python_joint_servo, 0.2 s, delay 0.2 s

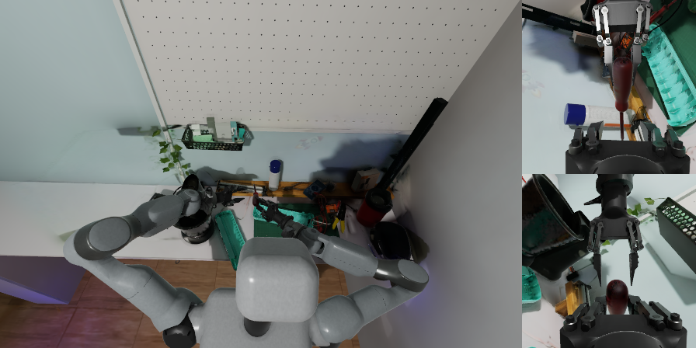R joints 14 22 -55 131 21 -16 5, 494 19 237, 66 74 -10, 41 -26 87, 30. L joints 84 57 -40 -112 -37 -25 -9, 533 77 237, 50 -74 -45, -41 26 -88, 56. Camera -108 0 1118, 66 0 -75, 2 -100 2
right.servo_j([0.248, 0.392, -0.963, 2.286, 0.363, -0.288, 0.088])
right.gripper.move(0.030)
left.servo_j([1.469, 1.001, -0.700, -1.959, -0.642, -0.430, -0.151])
left.gripper.move(0.056)

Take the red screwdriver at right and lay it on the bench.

right.gripper.move(0.000)
left.servo_j([1.492, 1.038, -0.735, -1.978, -0.684, -0.387, -0.162])
